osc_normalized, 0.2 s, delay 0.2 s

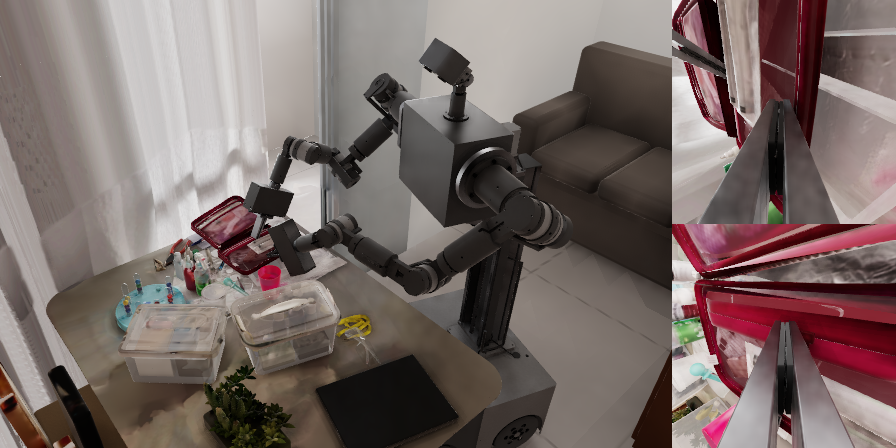R 518 -255 59, 48 23 -85, -76 -36 -53, 0. L 495 -145 52, 34 -72 -60, -26 54 -80, 0. Camera 795 1238 1120, -28 -77 -56, -94 34 0

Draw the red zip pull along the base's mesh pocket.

[-0.035, -0.012, 0.034, -0.001, 0.001, -0.001, 1.00, 0.003, 0.002, 0.001, 0.000, 0.000, 0.000, 1.00]
